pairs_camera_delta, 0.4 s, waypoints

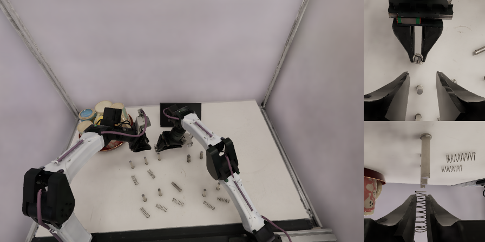R -108 133 915, -48 69 54, 34 71 -62, 14. L -148 100 846, 80 17 57, 33 66 -67, 37. Camera 859, -3 -66 -75

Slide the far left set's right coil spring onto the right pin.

R: position x=+1 y=-2 z=-9 rotation rx=-1.8 ry=+1.0 rz=+0.7 grip=-14 | L: position x=+18 y=-8 z=+10 rotation rx=+2.2 ry=-0.2 rz=-0.2 grip=+1
